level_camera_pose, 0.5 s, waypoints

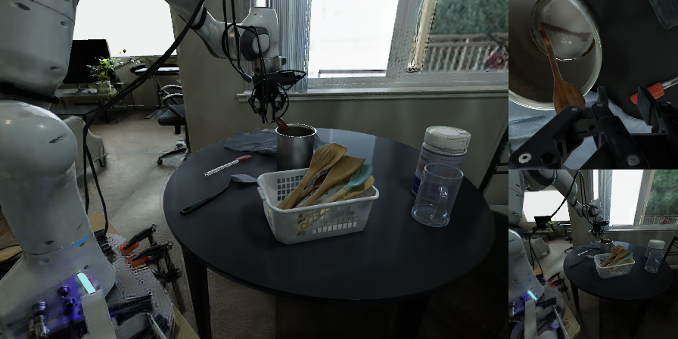R 40 299 972, 4 99 13, -98 7 -17, 34. Camera 499, -2 46 89, 100 3 0
R510575493504599513402507483034

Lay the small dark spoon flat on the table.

R527572490503594533423523440034
